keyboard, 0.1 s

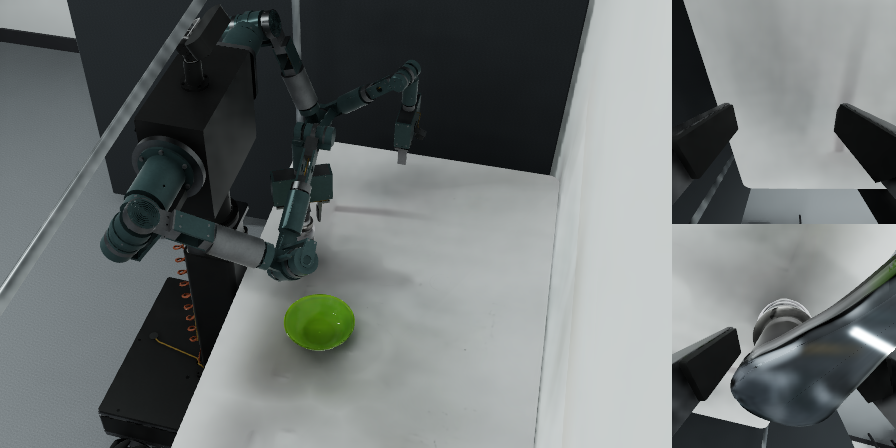R -86 1611 1636, 0 100 0, -98 0 -20, 75. L 198 1651 1950, -1 100 1, -25 0 -97, 80. Camera 1785, 0 71 71, 100 0 0

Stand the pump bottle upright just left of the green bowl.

R> a1 f3 x7
